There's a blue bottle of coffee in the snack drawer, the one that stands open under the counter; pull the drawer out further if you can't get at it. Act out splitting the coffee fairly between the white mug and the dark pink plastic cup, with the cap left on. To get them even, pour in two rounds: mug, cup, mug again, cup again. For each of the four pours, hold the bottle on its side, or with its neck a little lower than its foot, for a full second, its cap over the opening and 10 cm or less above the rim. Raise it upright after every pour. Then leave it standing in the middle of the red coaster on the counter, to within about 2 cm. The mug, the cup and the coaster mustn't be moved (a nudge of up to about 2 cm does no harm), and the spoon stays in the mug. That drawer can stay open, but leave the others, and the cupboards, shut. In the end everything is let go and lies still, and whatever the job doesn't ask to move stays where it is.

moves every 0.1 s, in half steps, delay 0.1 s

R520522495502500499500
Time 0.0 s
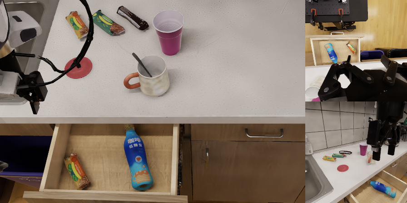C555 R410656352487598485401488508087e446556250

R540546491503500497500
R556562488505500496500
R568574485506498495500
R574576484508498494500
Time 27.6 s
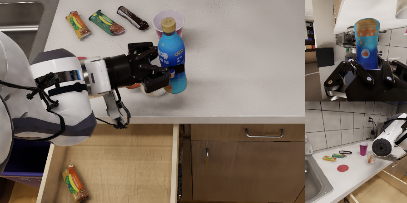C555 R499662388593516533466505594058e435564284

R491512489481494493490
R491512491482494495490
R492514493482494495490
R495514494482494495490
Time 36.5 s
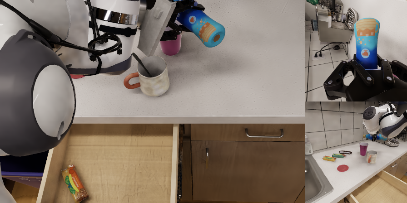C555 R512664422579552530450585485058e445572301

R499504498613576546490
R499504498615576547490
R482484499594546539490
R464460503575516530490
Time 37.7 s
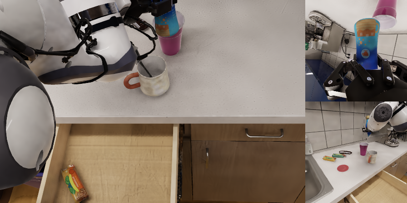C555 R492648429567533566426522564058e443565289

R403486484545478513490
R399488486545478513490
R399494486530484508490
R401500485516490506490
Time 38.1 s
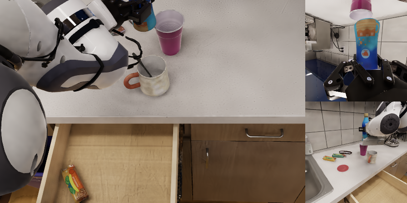C555 R477645430558519579419502559058e442563286

R404504486506494504490
R408506486
R415516486
R417524487
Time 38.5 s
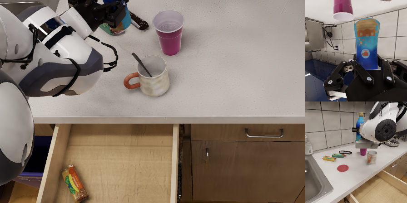C555 R461644431554514583417496555058e439564285

R419534490495502498490
R419540495491502495490
R421548500491502495490
R423550504493502494490
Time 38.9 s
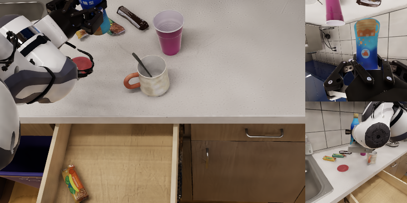C555 R448647430554514583417494555058e435565286

R427556509493502494490
R430562510493502494490
R434570510493502494490
R439576510493502494490
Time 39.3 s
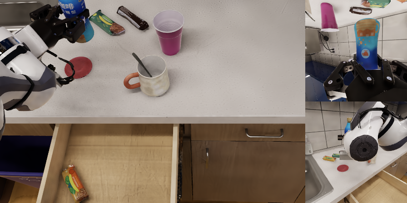C555 R435654431554515583417495555058e428568290

R447584508494502496490
R454590510
R465596509
R475594507
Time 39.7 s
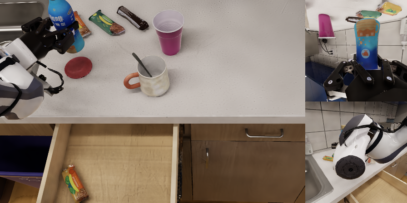C555 R426666431554515583416497555058e421575296

R485576507
R493566503
R499556503
R502550499
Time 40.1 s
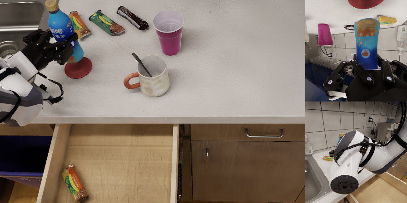C555 R423675432554515583416497555058e417580300

R504546498
R503542497
R503534497
R503530497e507512516
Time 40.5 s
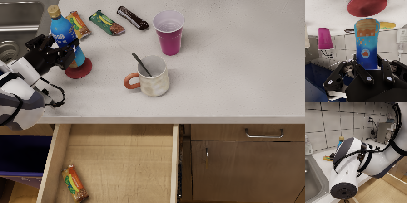C555 R423680433554515583416497555058e416583303

R505530498e510510517
R505532498
R508532499
R508526499
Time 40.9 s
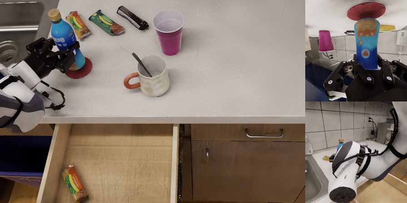C555 R422683432555515583417497555058e415584304

R506520499
R506516499
R506514499
R506512499
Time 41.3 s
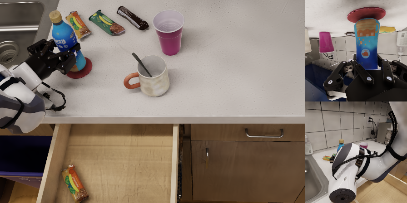C555 R423684432555515582417497556058e415585305

R508514499
R506512499
R504508498
hold
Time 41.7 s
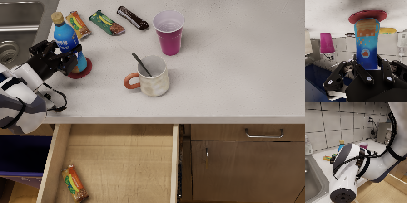C555 R424686432555516582417497556058e416586306

hold
hold
hold
hold
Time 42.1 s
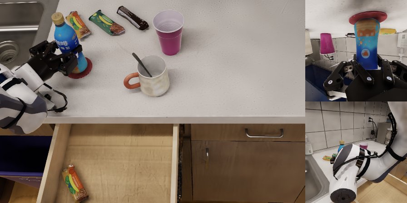C555 R423686432555516582417497556058e416586306

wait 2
R502502499
R502506499
R502506499499500498529
R502504499499500498529
R502504499499500498529
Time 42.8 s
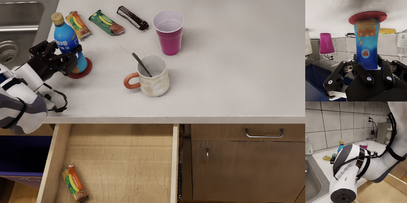C555 R423686432555516582417498556062e416586306

R502506499500500500521
R502506499500500500512
R502506499
R502506499
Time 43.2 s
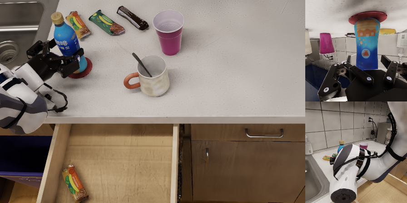C555 R423686432555515582417498556087e416586306

R500504500
hold
hold
hold
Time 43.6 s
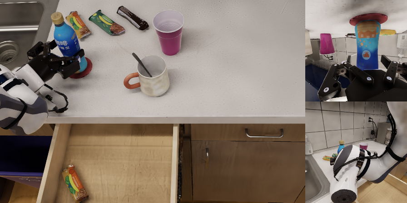C555 R423687432555516582417498556087e416586306

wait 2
R487494480
R473490459
R460482441
R455478424
R472478432
R480464432497504503500
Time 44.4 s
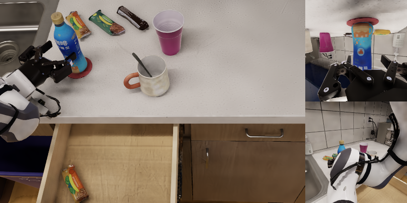C555 R417686428553514583416499554087e414585304

R486454434497506503500
R493436440497506503500
R495422445496504502500e540436447
R501438453495504502500e538446457
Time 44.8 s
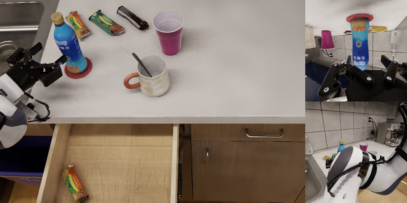C555 R413680423553513584416497554087e414581299

R509460461494504501500
R515482469492504501500
R515496474493506499500
R514500476493504499500
